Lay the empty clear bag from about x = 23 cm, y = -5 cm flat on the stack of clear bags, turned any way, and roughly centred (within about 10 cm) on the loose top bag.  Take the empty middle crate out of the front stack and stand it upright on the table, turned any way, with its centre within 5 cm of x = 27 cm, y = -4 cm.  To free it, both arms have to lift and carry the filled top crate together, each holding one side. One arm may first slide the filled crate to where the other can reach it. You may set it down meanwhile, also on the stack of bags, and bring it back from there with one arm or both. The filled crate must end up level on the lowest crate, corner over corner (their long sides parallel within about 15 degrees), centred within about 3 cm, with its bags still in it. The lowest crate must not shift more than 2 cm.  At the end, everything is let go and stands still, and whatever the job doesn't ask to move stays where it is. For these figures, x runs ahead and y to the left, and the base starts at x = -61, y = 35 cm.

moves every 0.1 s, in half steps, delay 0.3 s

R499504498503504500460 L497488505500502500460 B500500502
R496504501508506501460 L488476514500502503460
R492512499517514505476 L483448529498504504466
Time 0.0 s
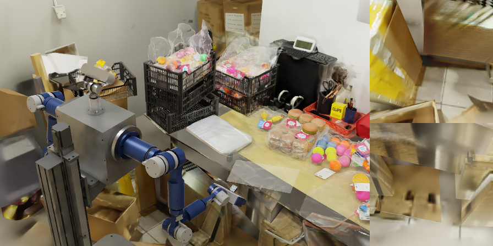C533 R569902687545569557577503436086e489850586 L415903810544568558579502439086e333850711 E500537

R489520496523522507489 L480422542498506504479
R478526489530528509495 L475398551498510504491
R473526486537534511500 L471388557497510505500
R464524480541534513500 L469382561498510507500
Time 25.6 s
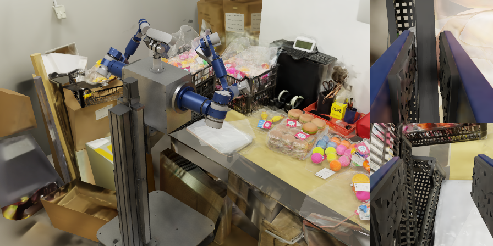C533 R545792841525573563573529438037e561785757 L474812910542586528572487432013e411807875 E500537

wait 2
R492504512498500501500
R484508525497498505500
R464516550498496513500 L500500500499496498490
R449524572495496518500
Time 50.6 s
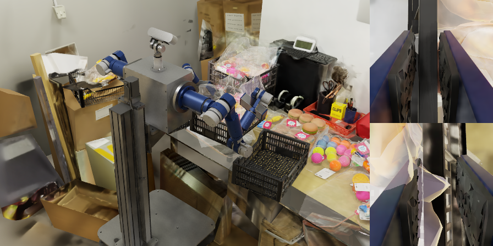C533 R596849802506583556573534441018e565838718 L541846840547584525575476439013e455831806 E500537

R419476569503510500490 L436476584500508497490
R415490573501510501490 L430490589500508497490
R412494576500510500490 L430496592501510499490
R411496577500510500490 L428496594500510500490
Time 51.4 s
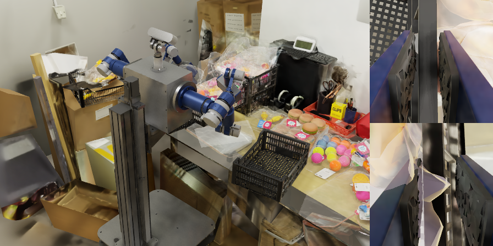C533 R565837827514583554565533432018e549826739 L516835872550585518566476429013e453828827 E500537

R411496577501510501490 L431496591500510500490
R411496577501510501490 L431496591500508500490
R408494577501510499490 L431496591501508499490
R418494570501510499490 L436496581501508499490
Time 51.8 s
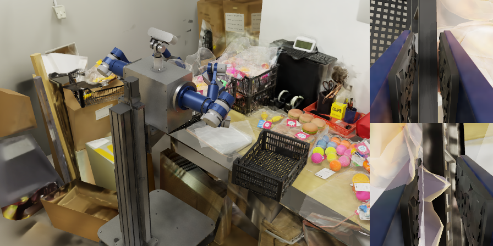C533 R547838843518583553560533427018e536818747 L501835891552584514561476424013e445827842 E500537

R427494562503508500490 L443496572500506500490
R445498546503506500490 L460502554499504499490
R461502535 L471508539499504499490
R480520520 L485526522
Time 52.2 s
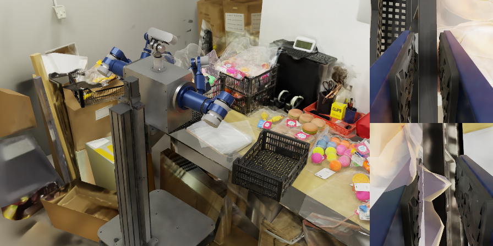C533 R529839858522583551555533423017e525805754 L487835909552585511555476420013e436823855 E500537

R492534509 L495538510
R498534504 L499536501
R500528503 L500530500
R500520503 L501524501
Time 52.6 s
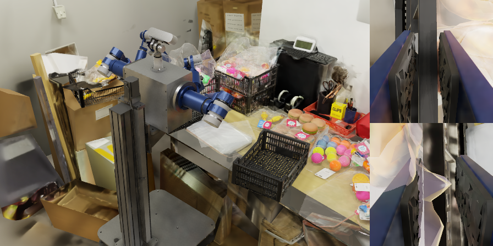C533 R523842863523583551553533422018e522797757 L481839915553584509553476419013e430822859 E500537

R500518503 L500520503
R500508503 L501510501
L500502500
hold
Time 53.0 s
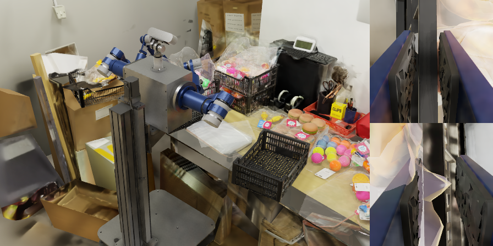C533 R522847864524582551553534422018e522799756 L481844916553584510553476419013e428826856 E500537

hold
R499500501500502500514 L500500500500500500514
R500498500500502500513 L500500500500500500510
R500484497500500500506 L496488498
R498472494 L493472498
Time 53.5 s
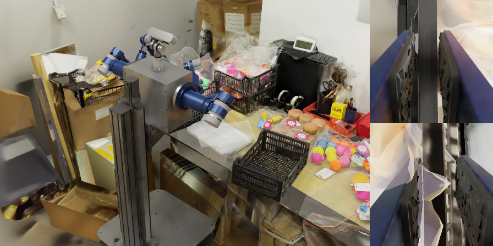C533 R523847864524582552552534422021e522799756 L481844916554584510553476419016e428826856 E500537

R497452481 L483452502
R498436470 L476436506
R506430441503502497500 L449430524504498499500
R514432413 L424430538507498499500
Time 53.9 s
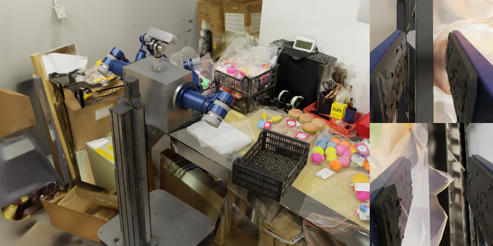C533 R522843863524582552552534422031e521800756 L480842916553584510553475419023e428824858 E500537

R514442407501502499500 L421436541507498499500
R515446414 L428440537507500499500
R512462441501502499500 L449458527
R506478465 L469474517
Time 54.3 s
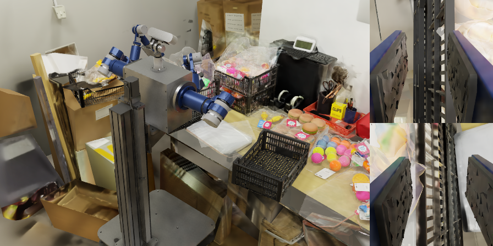C533 R523828850525581554552535422031e521806753 L468828921554583513554477419023e425817866 E500537

R504490483 L487488506
R502496496 L497496503
hold
hold
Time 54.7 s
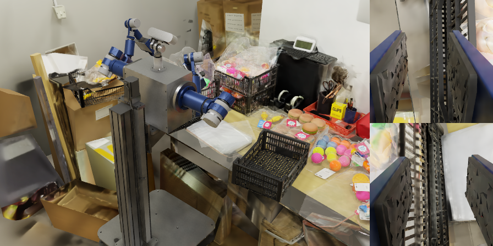C533 R525821839526580554552536423031e522810751 L459820926554583515554479419023e420811871 E500537

hold
hold
hold
hold
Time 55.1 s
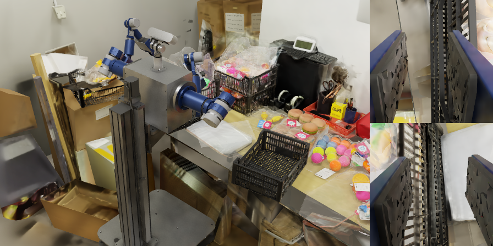C533 R525821838526580554552536422031e522810751 L459820926554583515554479419023e420811872 E500537

hold
hold
hold
hold
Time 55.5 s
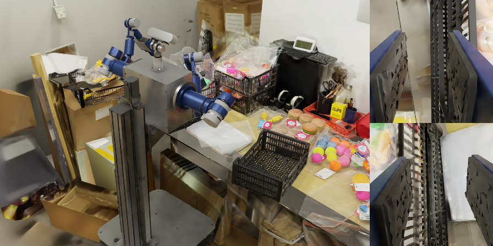C533 R525821838526580554552536422031e522810751 L459820926554583515554479419023e420811872 E500537

hold
hold
hold
hold
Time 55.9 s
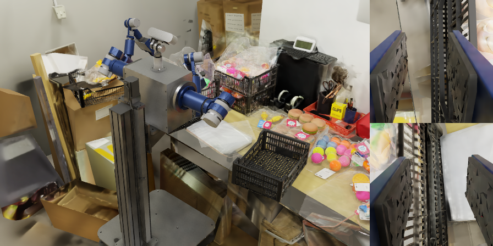C533 R525821838526580554552536422031e522810751 L459820926554583515554479419023e420811872 E500537

done
